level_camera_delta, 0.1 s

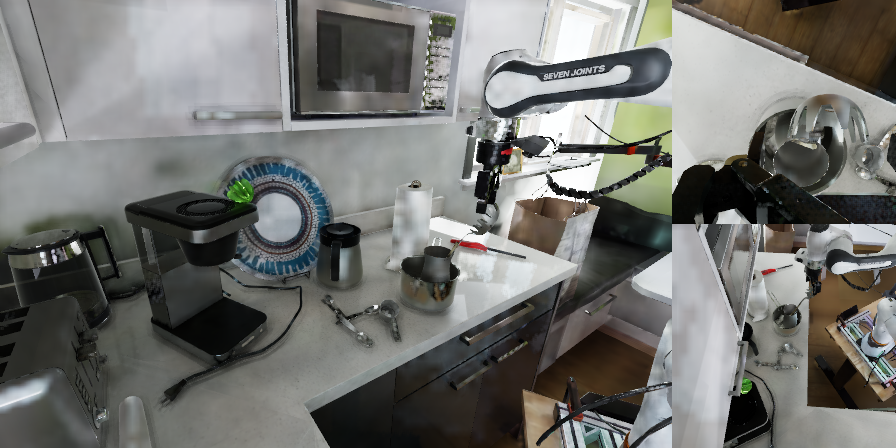R 372 252 767, 3 100 -2, -60 0 -80, 88. Camera 562, 0 36 93, 100 -1 0

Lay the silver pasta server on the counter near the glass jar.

R496526499502503503500
